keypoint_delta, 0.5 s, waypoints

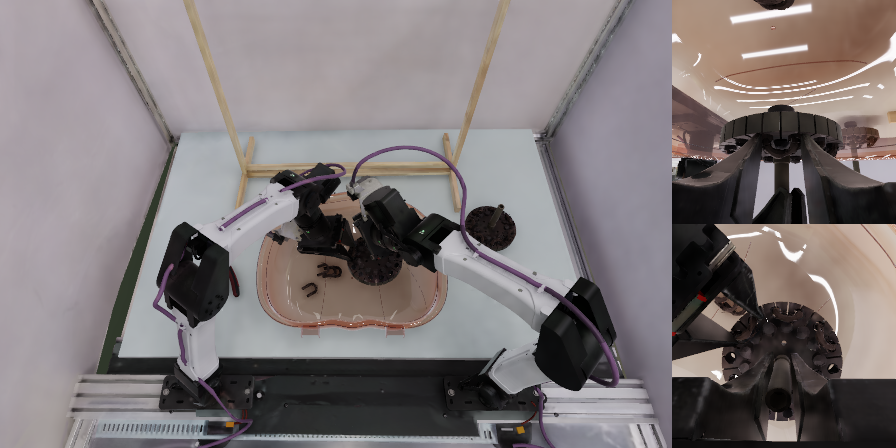R 49 802 445, -36 74 57, 84 -1 54, 15. L -4 848 448, 32 95 -7, 21 0 98, 31. Camera 976, -3 85 52, 100 4 0

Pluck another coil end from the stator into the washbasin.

R494510509510500509486501492 L499469501494500468506500528
